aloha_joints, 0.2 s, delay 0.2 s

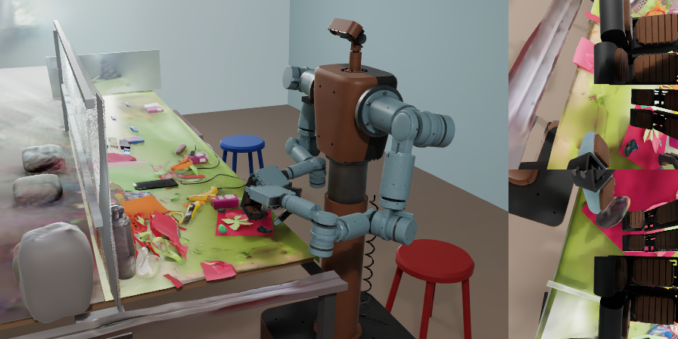R joints 101 -90 -4 81 -72 -81 -107, 287 -106 15, 1 -29 -96, -98 19 -6, 28, tips -72 -76 105, -75 -113 112, -53 -126 111, -14 -82 61, 5 -92 53. L joints -100 -81 -116 88 -93 -97 -91, 402 232 141, 7 -3 -100, 65 -76 7, 47, tips -74 76 107, -79 131 114, -56 144 112, -12 82 60, 8 92 53. Camera 946 1615 842, -32 -88 -34, -94 34 0
[-1.749, -1.419, -2.024, 1.528, -1.630, -1.689, -1.585, 0.32, -0.074, 0.076, 0.107, -0.079, 0.131, 0.114, -0.056, 0.144, 0.112, -0.012, 0.082, 0.060, 0.008, 0.092, 0.053, 1.760, -1.566, -0.070, 1.422, -1.265, -1.412, -1.865, 0.19, -0.072, -0.076, 0.105, -0.075, -0.113, 0.112, -0.053, -0.126, 0.111, -0.014, -0.082, 0.061, 0.005, -0.092, 0.053]

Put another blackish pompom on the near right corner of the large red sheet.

[-1.749, -1.419, -2.024, 1.528, -1.630, -1.689, -1.585, 0.34, -0.074, 0.076, 0.106, -0.078, 0.130, 0.113, -0.056, 0.143, 0.112, -0.012, 0.082, 0.061, 0.008, 0.092, 0.053, 1.757, -1.566, -0.070, 1.431, -1.265, -1.416, -1.874, 0.23, -0.072, -0.075, 0.106, -0.076, -0.115, 0.113, -0.054, -0.129, 0.112, -0.014, -0.082, 0.062, 0.005, -0.092, 0.054]
